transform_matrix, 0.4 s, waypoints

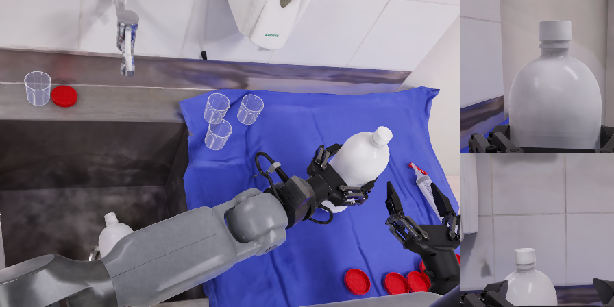R 331 -389 520, 100 -6 0, -6 -100 0, 88. L 434 -376 435, 45 -89 -4, -89 -45 -1, 84. Camera -3 185 1121, 52 -34 -78, -19 -94 28
right matrix: -0.005 -0.063 0.998 0.331 -0.003 -0.998 -0.063 -0.389 1.000 -0.003 0.004 0.520; gripper: 0.088
left matrix: 0.011 -0.892 0.451 0.434 -0.043 -0.451 -0.891 -0.376 0.999 -0.010 -0.043 0.435; gripper: 0.084

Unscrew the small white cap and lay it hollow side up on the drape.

right matrix: -0.004 -0.065 0.998 0.331 -0.002 -0.998 -0.065 -0.389 1.000 -0.002 0.003 0.519; gripper: 0.089
left matrix: 0.022 -0.895 0.446 0.428 -0.052 -0.447 -0.893 -0.398 0.998 -0.004 -0.056 0.415; gripper: 0.043
